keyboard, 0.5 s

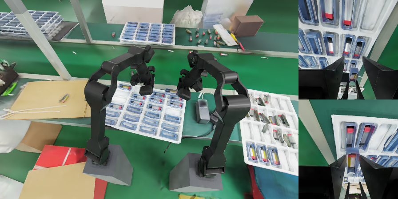R 163 610 478, -36 93 4, -20 -3 -98, 22. L 19 602 489, 35 94 -6, 12 2 99, 37. Camera 700, 0 82 57, 100 0 0

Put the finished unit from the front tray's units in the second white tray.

R> d150 r14 s1 e20 x10 L> a130 f14 w63 k1 e4
